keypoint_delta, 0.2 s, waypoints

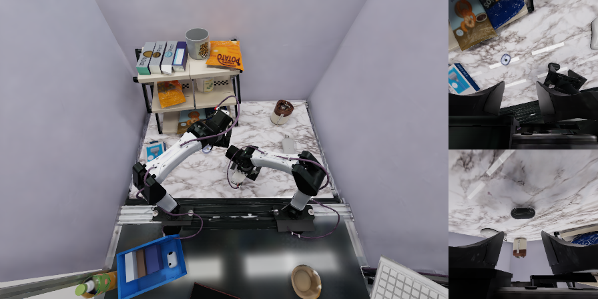R 136 887 422, 12 96 25, -88 -1 47, 88. L -29 724 461, 15 78 60, 97 1 -25, 71. Camera 964, 0 87 49, 100 0 0

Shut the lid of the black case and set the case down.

R510484503504497498504502497 L482497495510498496502499502
